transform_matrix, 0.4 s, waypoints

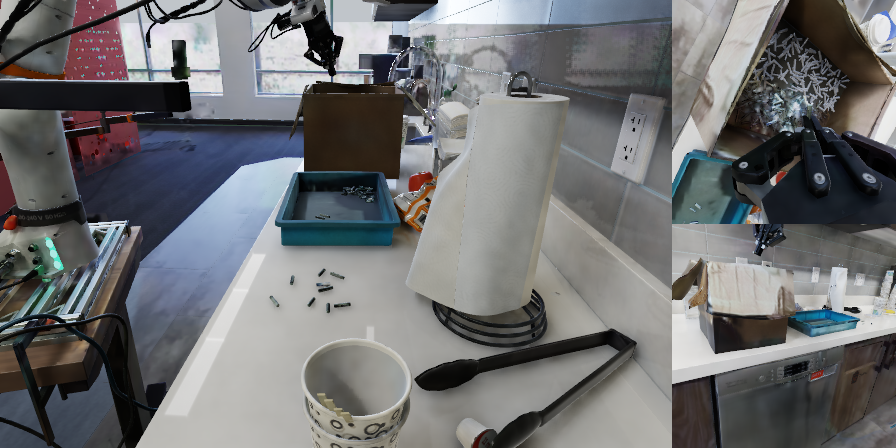R 704 323 312, 37 18 -91, 89 19 40, 5. Camera 383 -968 380, 23 89 -39, 97 -25 0
matrix: -0.247 0.895 0.372 0.704 0.965 0.190 0.182 0.323 0.092 0.404 -0.910 0.312; gripper: 0.005

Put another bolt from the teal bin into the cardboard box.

matrix: -0.247 0.895 0.372 0.717 0.966 0.197 0.168 0.322 0.077 0.401 -0.913 0.320; gripper: 0.000
